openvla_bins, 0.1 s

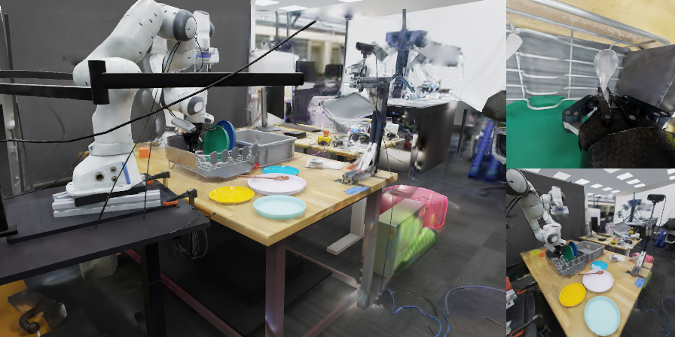R -308 -84 1704, -17 88 44, -77 -40 50, 13. Camera 476, 0 -96 -28

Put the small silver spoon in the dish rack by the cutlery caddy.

128 128 128 128 128 128 83
